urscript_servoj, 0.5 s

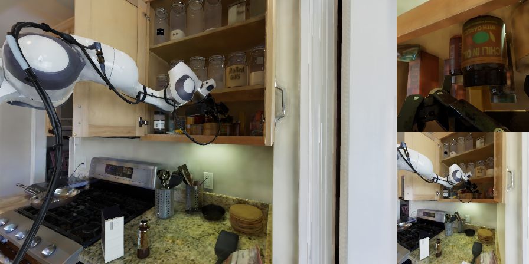R joints 5 25 -25 -73 -4 149 19, 825 -231 598, 71 -39 -58, 48 88 1, 88. Camera 44 -480 530, 90 44 0, 44 -90 1
servoj([0.0811, 0.4405, -0.4343, -1.2729, -0.0647, 2.6034, 0.3280])
rq_move(1)

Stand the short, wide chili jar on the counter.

servoj([0.0344, 0.5446, -0.4175, -1.1246, -0.0235, 2.5686, 0.3009])
rq_move(0)
